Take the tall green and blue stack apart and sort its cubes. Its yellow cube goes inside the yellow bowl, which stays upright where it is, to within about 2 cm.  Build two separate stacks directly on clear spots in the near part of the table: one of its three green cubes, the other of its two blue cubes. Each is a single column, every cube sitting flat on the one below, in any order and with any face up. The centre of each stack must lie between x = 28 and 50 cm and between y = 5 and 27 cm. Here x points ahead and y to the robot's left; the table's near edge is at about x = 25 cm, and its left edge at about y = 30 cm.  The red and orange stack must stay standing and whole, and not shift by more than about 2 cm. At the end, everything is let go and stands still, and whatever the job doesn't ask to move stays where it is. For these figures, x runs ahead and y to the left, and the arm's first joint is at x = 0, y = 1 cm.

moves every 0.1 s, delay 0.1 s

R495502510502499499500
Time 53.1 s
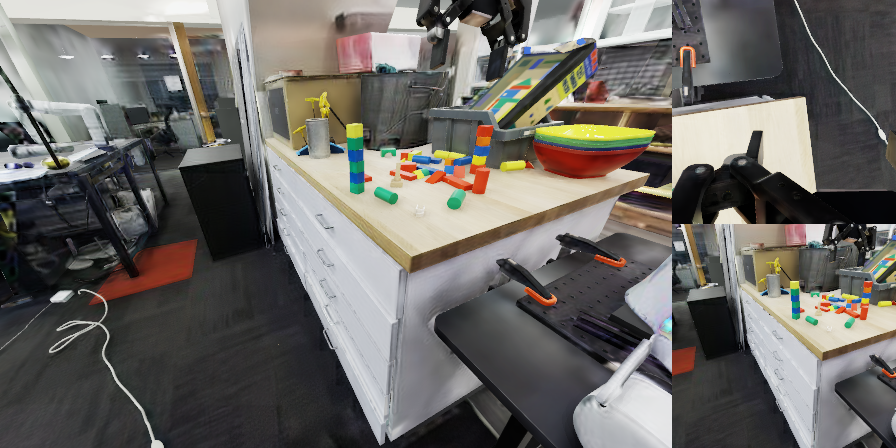C529 R543506338487595472406480474088e637425274

R491503520504498499500
R480506543506497498494
R472509562508496496494
R464511578509494495488
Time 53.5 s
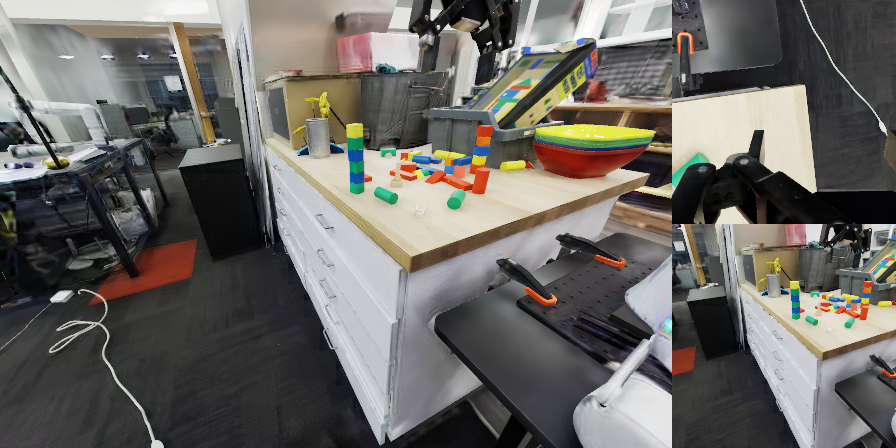C529 R539507348488597479406482472080e631422281

R459513587509494494493
R456514591508493494487
R455514592508493494493
R454513592508493494486
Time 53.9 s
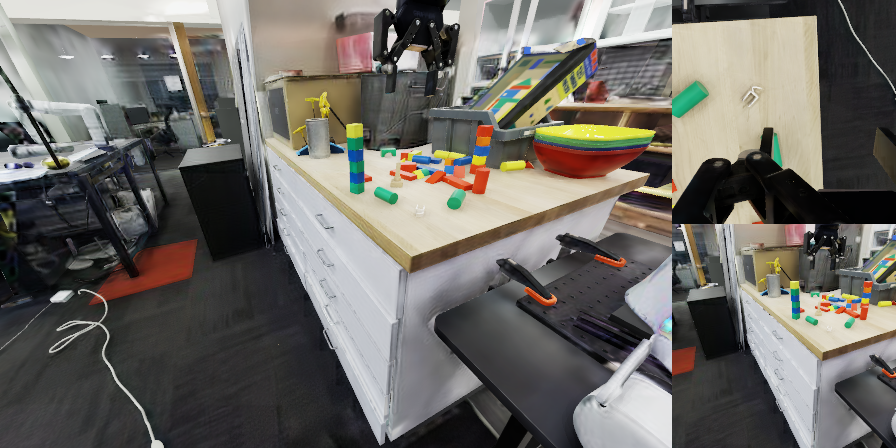C529 R529511369493599488406489467068e619419296

R454512592508493495492
R456511585508494496491
R459510579507495496500
R466507563505497497500
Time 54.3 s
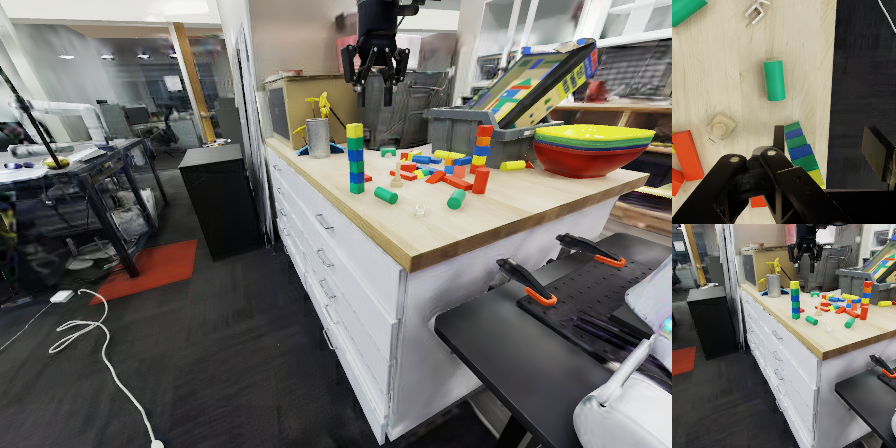C529 R518515393498600496408496460057e607420315

R472504551504498497500
R480501537503500498500
R487499527
R493498517
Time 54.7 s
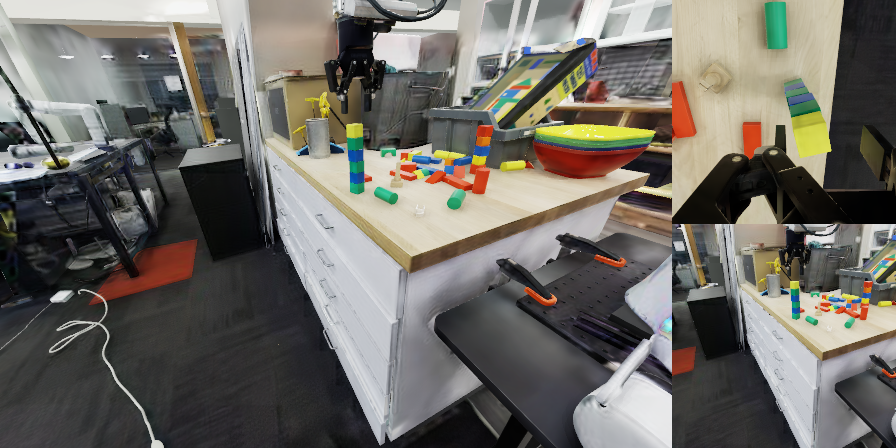C529 R511518405498600499409498458057e600424326

R497497510
R500496506
R502496505
R502497504
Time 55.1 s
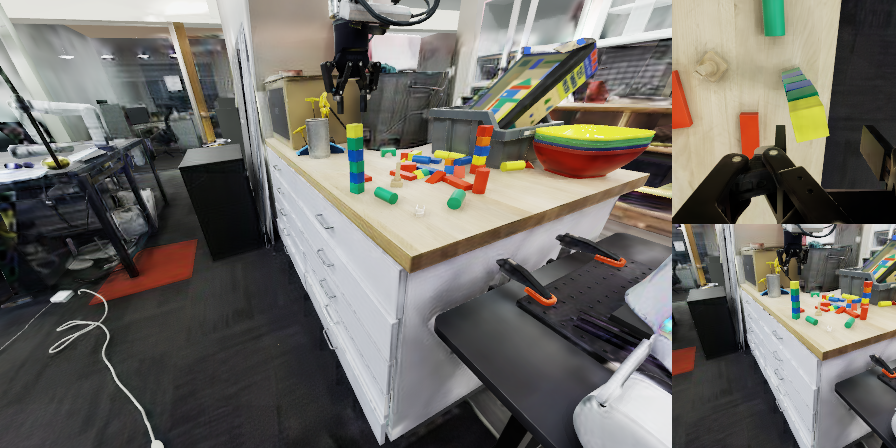C529 R510517407498600500409499458057e599425328

R502498503
R501499502
hold
hold
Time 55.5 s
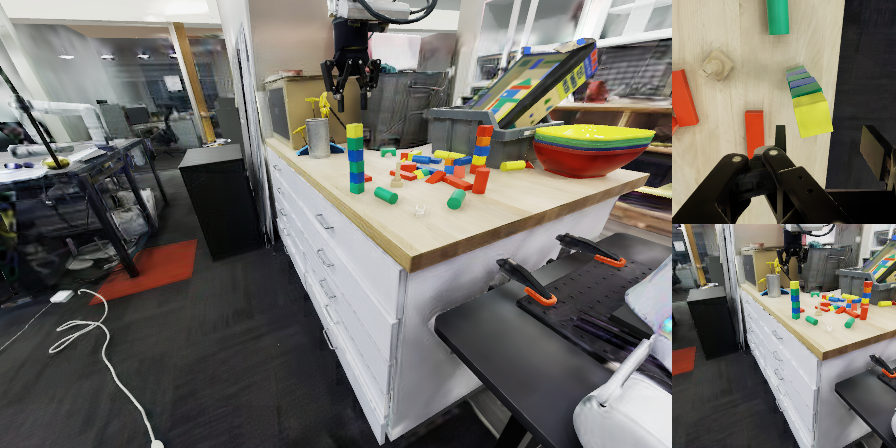C529 R511517408500600500409500459057e599425328

hold
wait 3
R501508499500493500500
R502516499499485500500
R502525499499480500500
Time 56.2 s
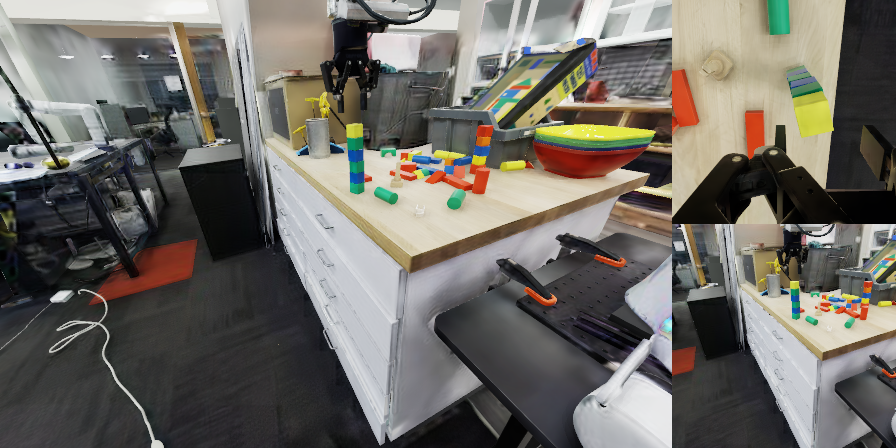C529 R511518408501600500410501456057e598426329

R503532500499478501500
R503531501500482501500
R502527501501486502500
R501519501502490502500
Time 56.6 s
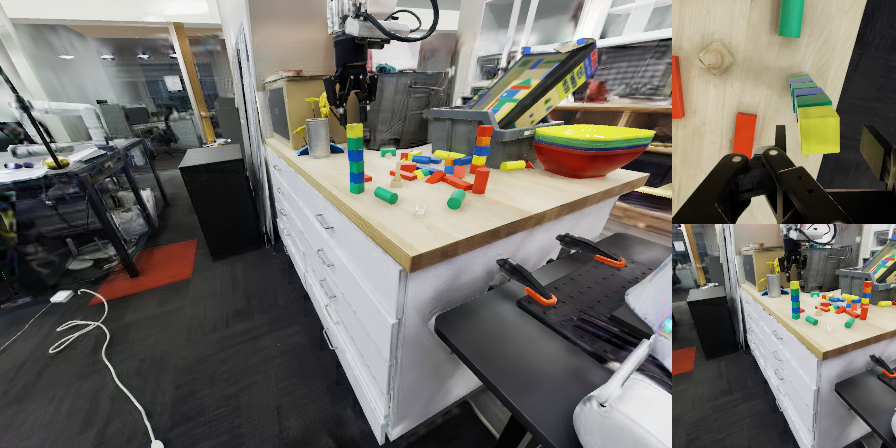C529 R511526408502600498419500442057e597427331

R501512500502493502500
R501507500502495502500
R501504500502496502500
R501503501502497502500
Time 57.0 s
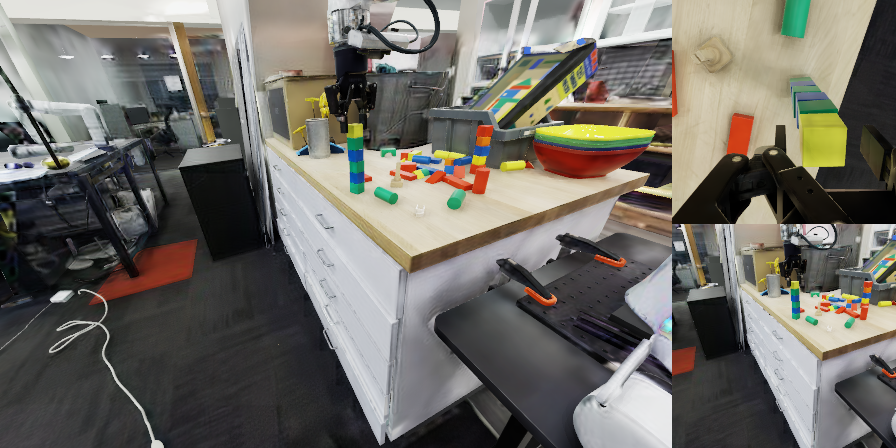C529 R511528407502600498421500439057e597427332

R501503501502497502500
R501503501502497502462
R501503501502497502462
R502502500501497502466
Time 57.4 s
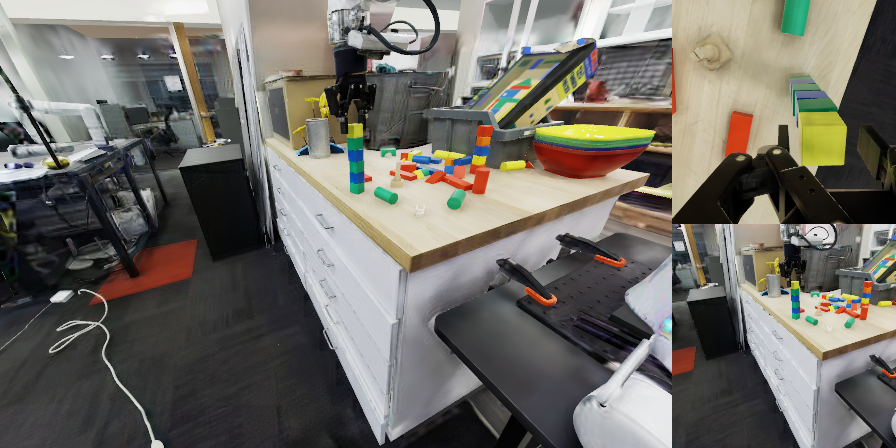C529 R511529408501600499421500438043e597427332

R503500500501498501476
R503498499501499501487
R503498498500500500491
R502498498500500500491
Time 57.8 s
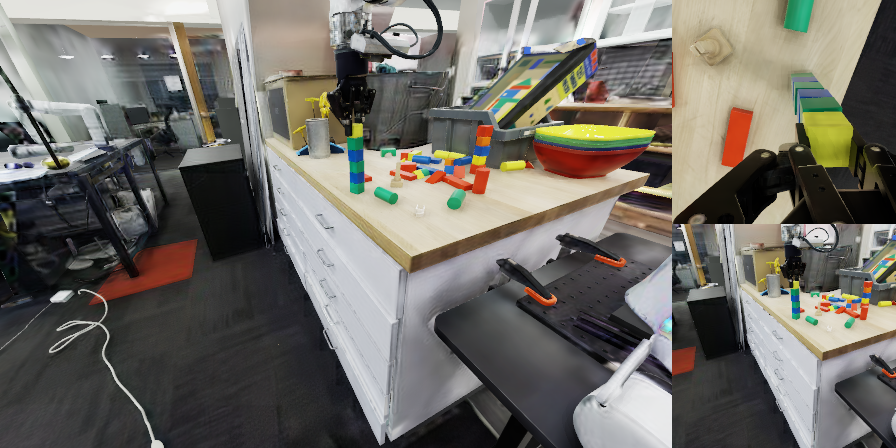C529 R511529408500600500422500437029e597427332

R501498499500500500491
hold
hold
hold
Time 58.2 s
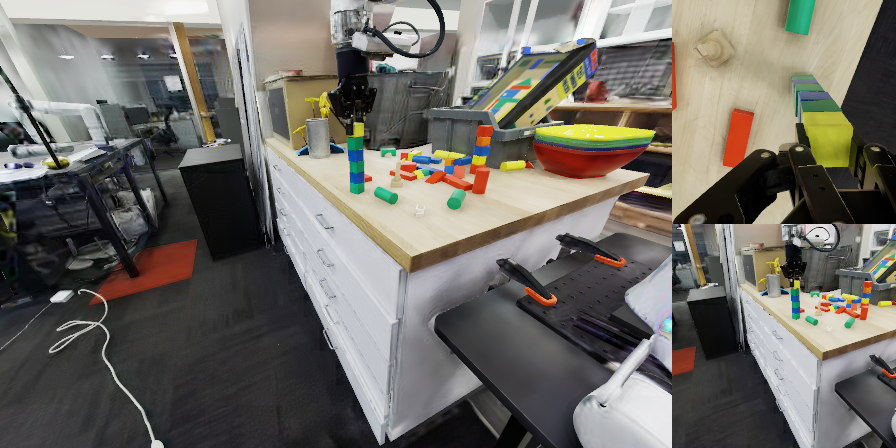C529 R512529408500600500423500437029e598426331

hold
R503490500
R506480500
R530475501499503500490
R553473501498505500490
R576481501498511500490
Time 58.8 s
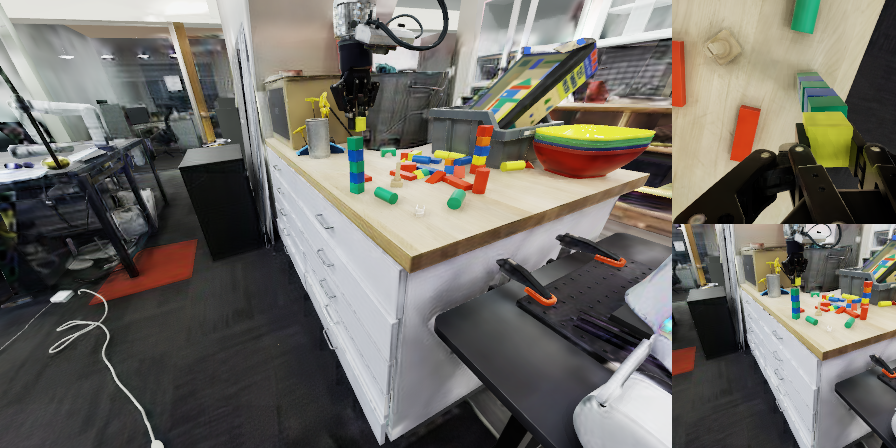C529 R519523410500600501421500439029e602424326

R589489500498515500490
R594496496498520500490
R593499494499523500490
R591500495500526501490
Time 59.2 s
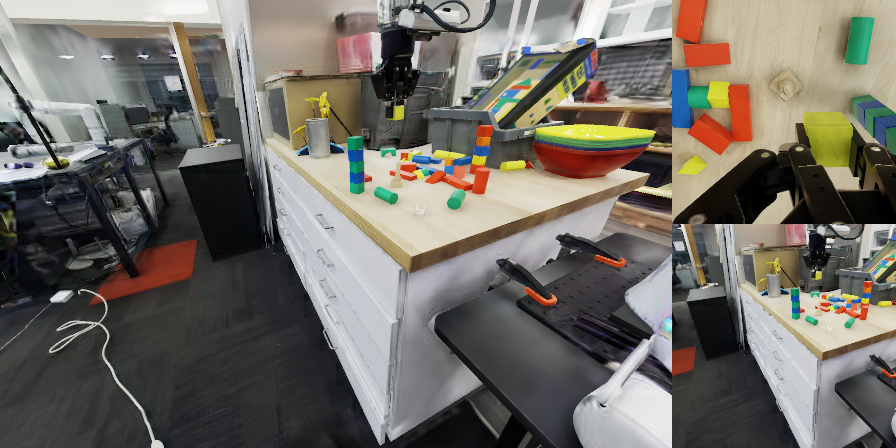C529 R544521412501600499412501453029e609420318

R588500496501529501490
R587500497501532501490
R585500498501534501490
R584500499501534501490
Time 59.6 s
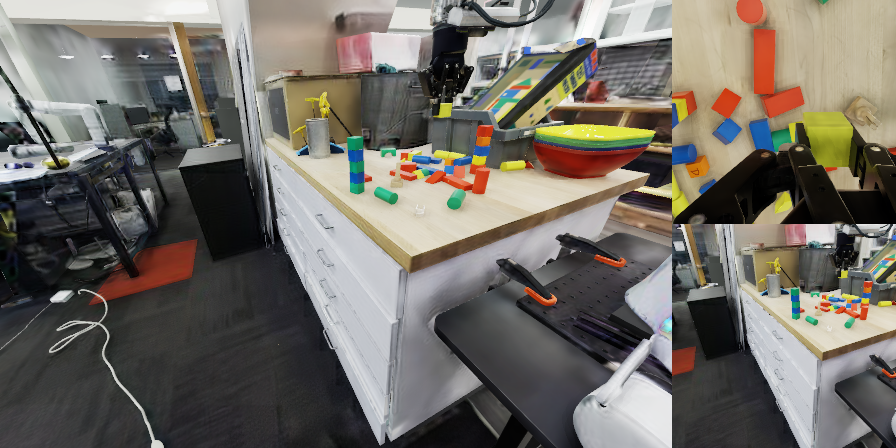C529 R573522413501600499402501479029e617418308

R584500501501535501490
R584500502501534501490
R585499504501534500490
R586499505501532499490
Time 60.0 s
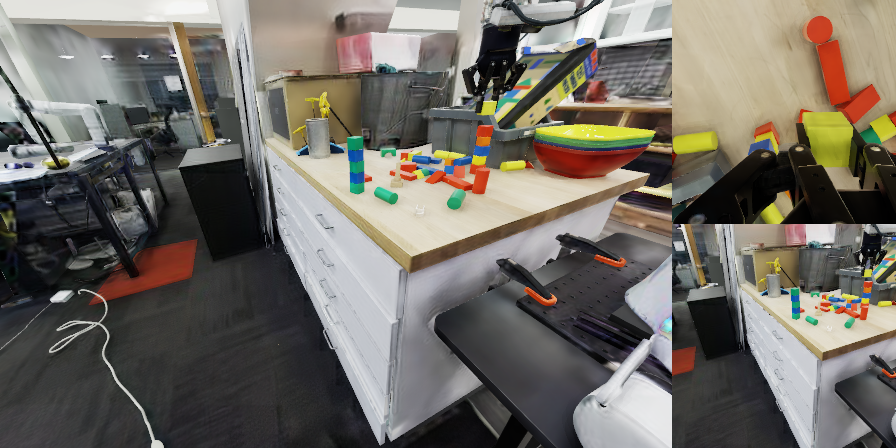C529 R600522413499600498401499512029e621418302

R586499506501530498490
R587499507501528498490
R587500508501525498490
R588500509501520497490
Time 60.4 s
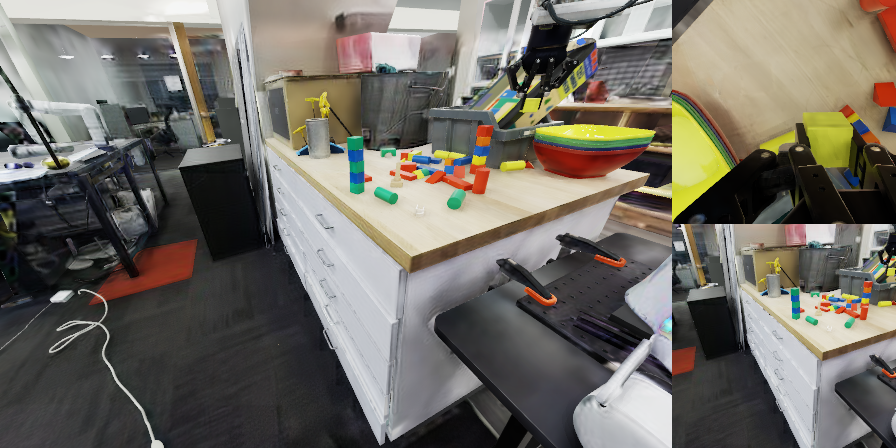C529 R627522414498600499408498539029e623418301

R589500510500516497490
R589503512500510497490
R591505516499504498490
R585520517499501497490
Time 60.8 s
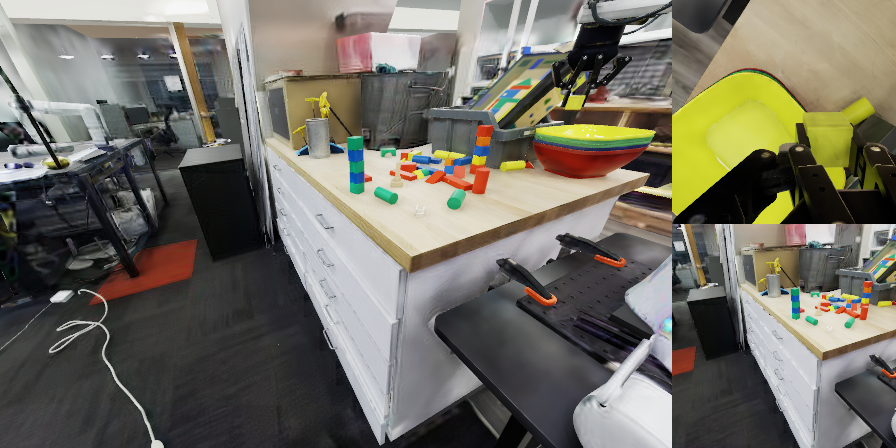C529 R653523414498600501414497551029e626418303

R579534518498500497490
R555543517498500497490
R535546516497499498490
R516536515
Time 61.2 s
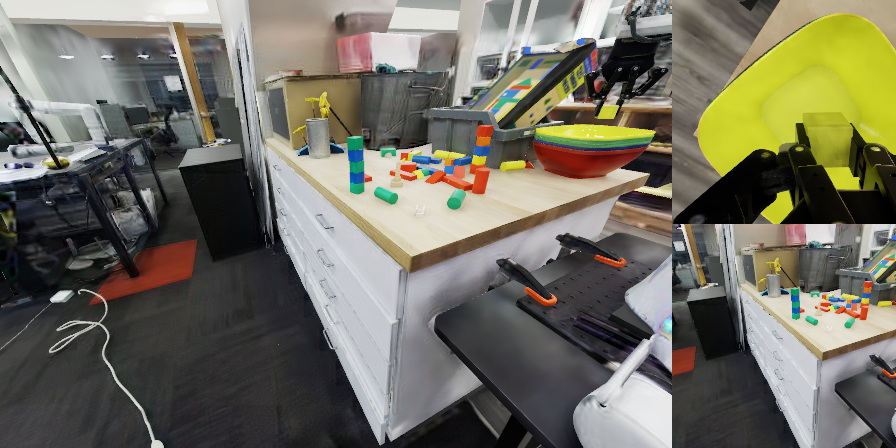C529 R673533415500600501414499551029e628419312

R507526514
R504513513
R503504512
R503500511
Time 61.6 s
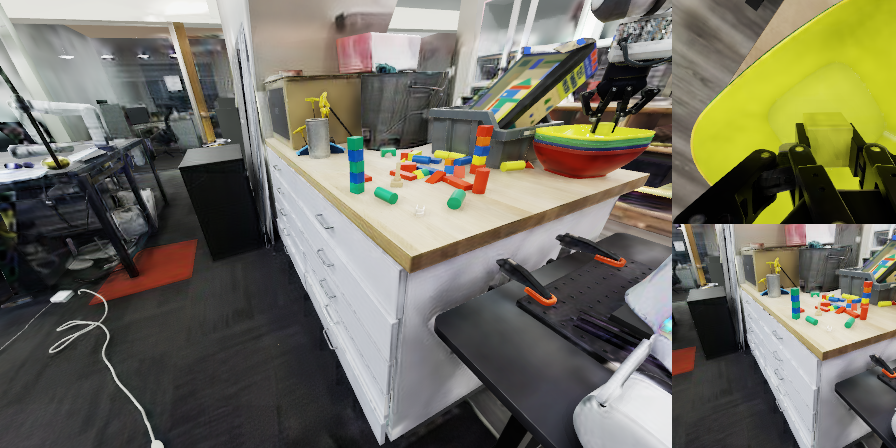C529 R674540416500600499414501551029e629420319

R503498511
R502499509
R501501506
R500502503
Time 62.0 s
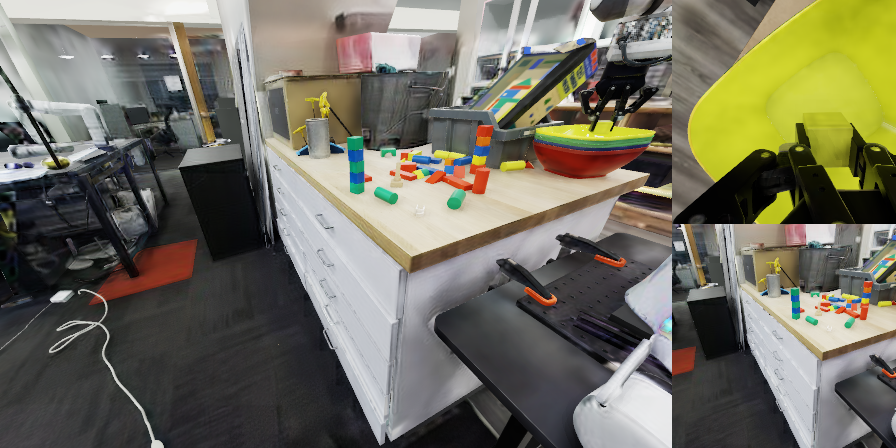C529 R675539418500600500414500551029e629420320

R499502501
hold
R498499498
R498498498
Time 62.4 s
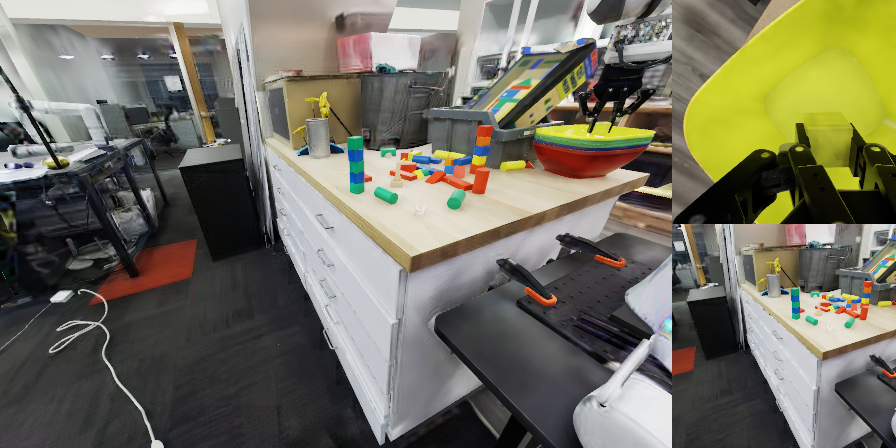C529 R675540419500600499414501551029e629420322

R498498498
R499498498
R499498498
R499498498
R499498498
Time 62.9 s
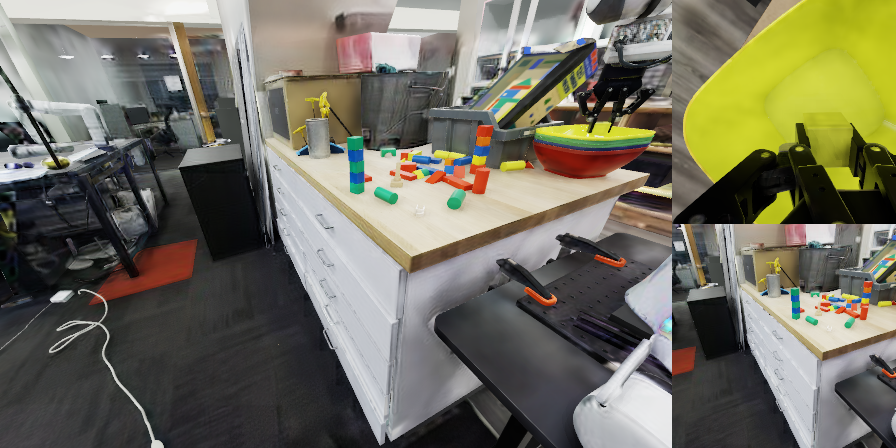C529 R675540419500600499414501551029e629421322

R499498498
R498509501
R497519503
R496532504
R496543506
R499545506
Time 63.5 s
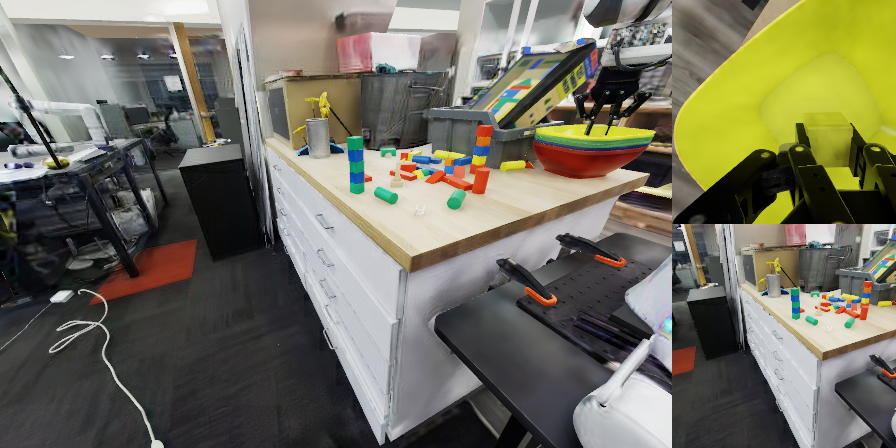C529 R673544419499600499414500551029e629421324

R501542505
R503532504
R503524504
R503516503
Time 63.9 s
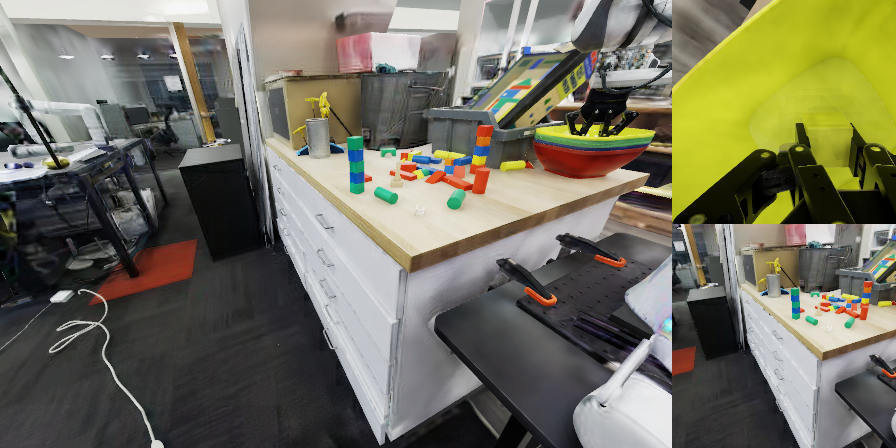C529 R673553419499600498414500551029e630423330

R503511503
R502508503502500499528
R502507502502500499528
R502507502502500499527
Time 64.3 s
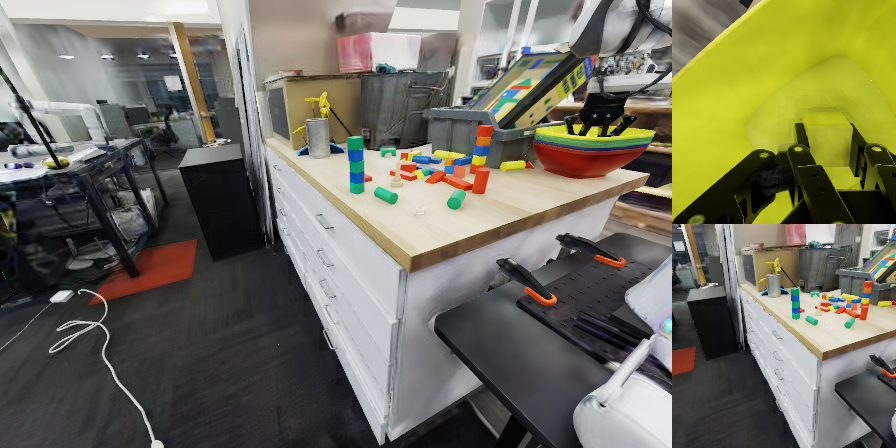C529 R673555420499600498414500551040e630423332

R503507502502500499517
R502507501502500499507
R502505500
R501503500
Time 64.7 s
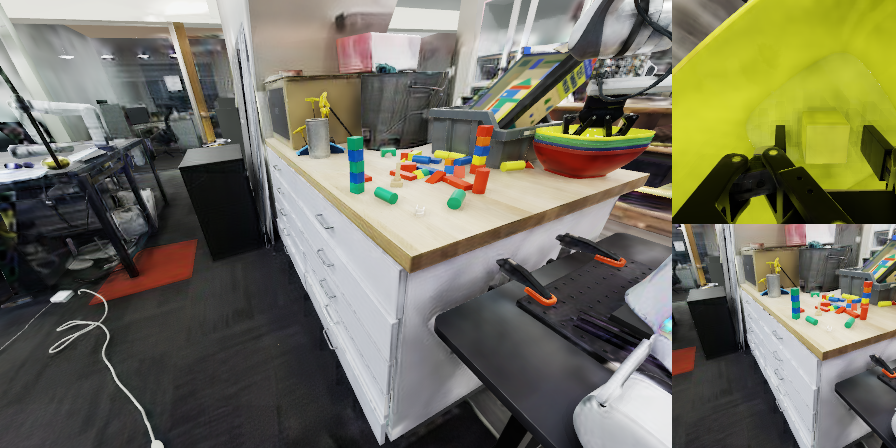C529 R673556420500600500414500551058e630424332

hold
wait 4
R500488500
R500476500
R500451499
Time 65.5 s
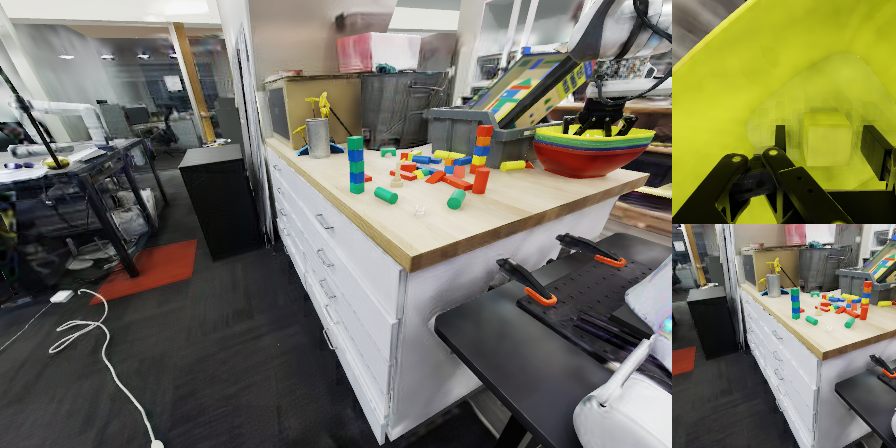C529 R673556421500600500414500551058e630423330

R499428498
R487414494
R475409491
R449430487498502498500
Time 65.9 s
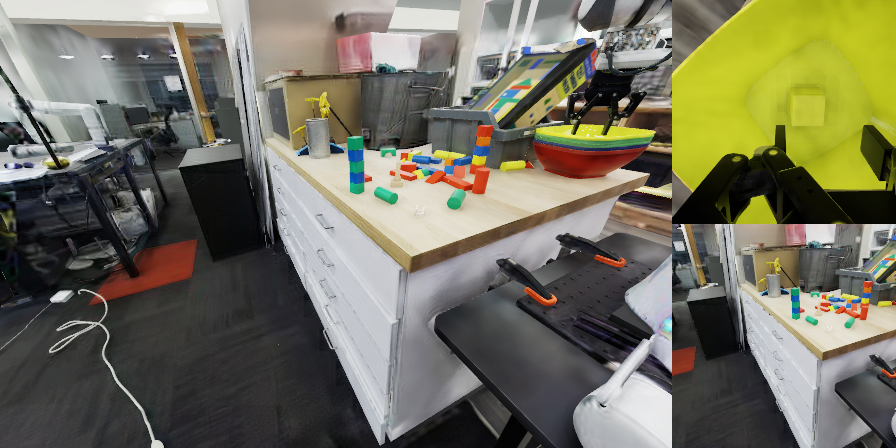C529 R671536422498600502413497549058e628420321

R429452485497502498500
R415476484497497498500
R411492482497493497500
R413500480497488497500
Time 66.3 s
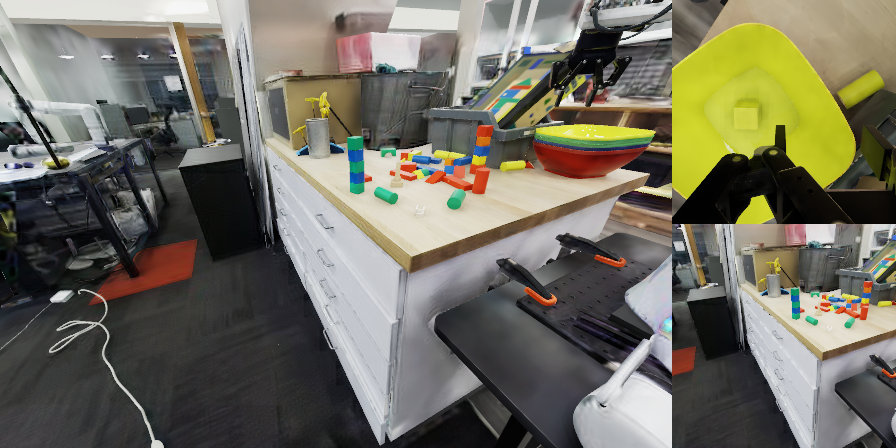C529 R646524421497600502411496545058e625418309

R415501479497485496500
R417499480498481496500
R417497482499479497500
R417497483499476497500
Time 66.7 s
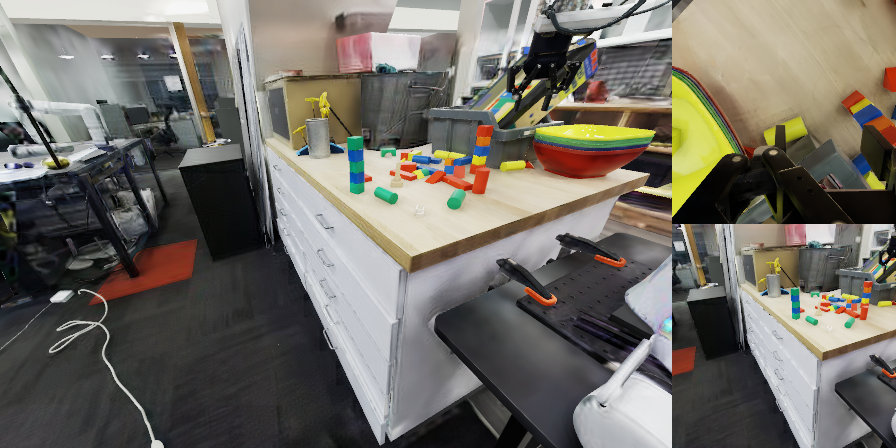C529 R615525418499600500403498523058e622418304

R416497484499475498500
R416497485499472499500
R415498487499471499500
R415497489499470499500
